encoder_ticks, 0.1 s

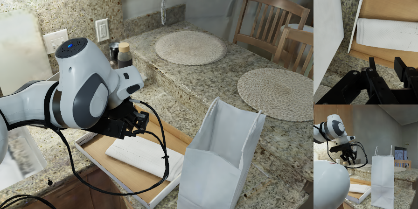R joints 15 -45 19 -157 1 136 9, 362 198 288, 43 0 -90, -35 92 -17, 35. Camera -9 -300 867, 52 58 -62, 74 -67 0
2215,1535,2265,262,2056,3600,2147,35

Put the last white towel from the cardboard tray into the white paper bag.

2191,1595,2358,271,2040,3649,2236,35
